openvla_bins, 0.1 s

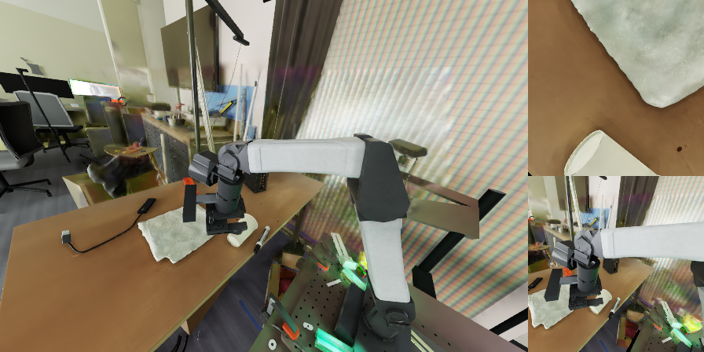R -84 141 465, -28 73 62, -29 -68 67, 74. Camera 438, 12 -89 -43

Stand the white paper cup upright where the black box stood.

128 128 128 113 153 151 255
